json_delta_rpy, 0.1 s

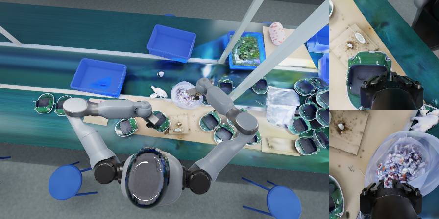R 575 -237 102, 12 6 -99, 89 43 13, 22. L 301 38 110, -15 -20 -97, -81 59 1, 12. Camera 74 -39 1262, 31 2 -95, 9 -100 1

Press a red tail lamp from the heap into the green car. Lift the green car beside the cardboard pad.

{"right": {"position": {"x": 0.3, "y": 1.4, "z": -3.6}}, "left": {"grip": 0.00}}
